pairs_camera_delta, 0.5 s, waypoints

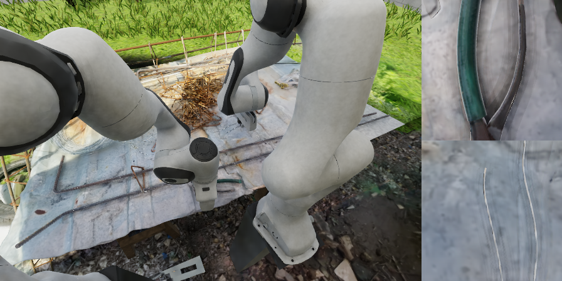R 144 -84 929, 4 66 75, -37 -69 62, 16. L -26 166 724, -3 51 86, 13 85 -51, 41. Camera 708, 1 -63 -77

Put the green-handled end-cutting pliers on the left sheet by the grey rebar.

R: position x=-2 y=+12 z=+21 rotation rx=-0.2 ry=-0.4 rz=-0.4 | L: position x=+6 y=+12 z=+25 rotation rx=-0.5 ry=+0.1 rz=-0.4 grip=+1
